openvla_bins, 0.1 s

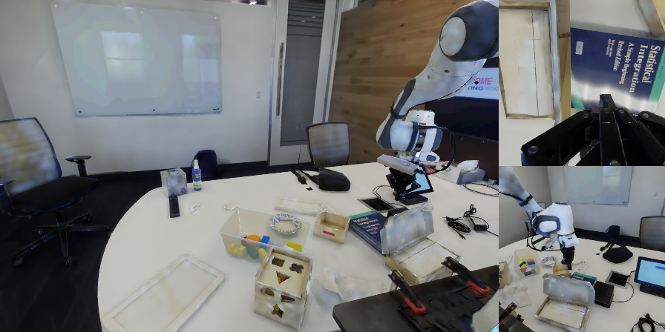R 598 127 975, -2 93 37, -45 -33 83, 0. Camera 679, 2 -93 -36

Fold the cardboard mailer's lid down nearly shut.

133 133 120 128 128 128 0
